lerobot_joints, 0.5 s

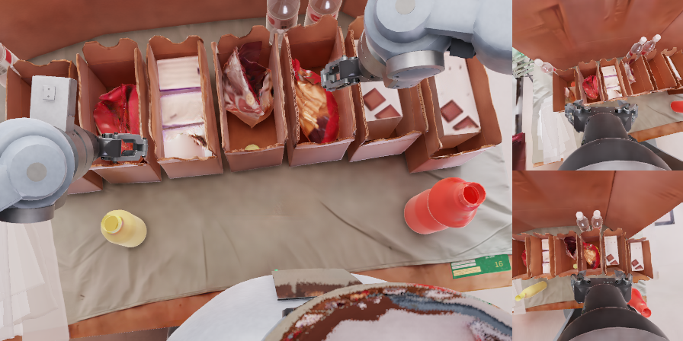R joints -140 -49 95 113 165 -17 67, 400 -123 338, 10 0 -100, 2 -100 1, 86. L joints 128 7 -73 -135 -125 29 -52, 335 266 321, 32 -5 -95, -12 -99 1, 103. Camera 111 47 1170, 19 -1 -98, -4 -100 0
{"right_j1.pos": -140.2, "right_j2.pos": -48.9, "right_j3.pos": 95.0, "right_j4.pos": 113.3, "right_j5.pos": 165.1, "right_j6.pos": -17.2, "right_j7.pos": 67.0, "right_grip.pos": 84, "left_j1.pos": 128.4, "left_j2.pos": 7.0, "left_j3.pos": -73.3, "left_j4.pos": -134.8, "left_j5.pos": -125.4, "left_j6.pos": 28.6, "left_j7.pos": -52.1, "left_grip.pos": 100}

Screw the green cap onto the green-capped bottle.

{"right_j1.pos": -146.8, "right_j2.pos": -55.1, "right_j3.pos": 98.8, "right_j4.pos": 109.8, "right_j5.pos": 164.4, "right_j6.pos": -14.5, "right_j7.pos": 68.8, "right_grip.pos": 69, "left_j1.pos": 138.0, "left_j2.pos": -13.5, "left_j3.pos": -65.0, "left_j4.pos": -138.6, "left_j5.pos": -86.2, "left_j6.pos": 27.9, "left_j7.pos": -33.8, "left_grip.pos": 100}
